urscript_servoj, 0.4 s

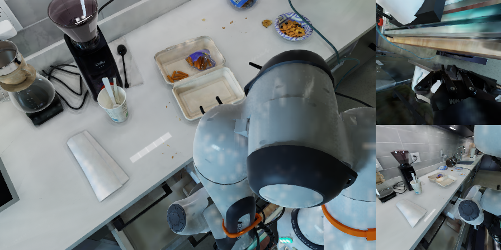R joints 28 27 11 -157 -37 145 68, 156 107 -143, -24 -53 -81, -22 85 -48, 28. Camera 149 327 836, 34 -29 -89, -63 -77 0
servoj([0.4862, 0.4743, 0.1928, -2.7371, -0.6490, 2.5306, 1.1831])
rq_move(170)

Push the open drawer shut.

servoj([0.5644, 0.7109, 0.1023, -2.5972, -0.7440, 2.6305, 1.2777])
